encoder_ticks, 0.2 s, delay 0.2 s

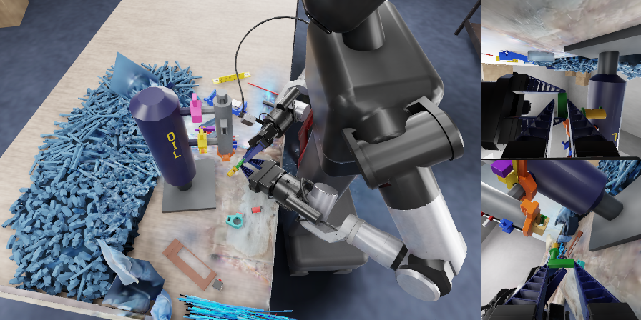R joints 12 -41 49 -113 -18 -21 -37, 245 5 138, 70 72 -2, 32 -34 -88, 43. L joints 23 38 -40 -126 58 2 -40, 244 9 136, 67 -69 -29, 71 70 -4, 25. Camera 278 469 887, -3 -53 -85, -100 5 0
2186,1579,2609,765,1840,1812,1625,43,2310,2483,1594,610,2702,2069,1590,25

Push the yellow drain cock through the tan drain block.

2109,1529,2621,829,1859,1735,1659,0,2363,2546,1625,547,2706,2088,1595,65
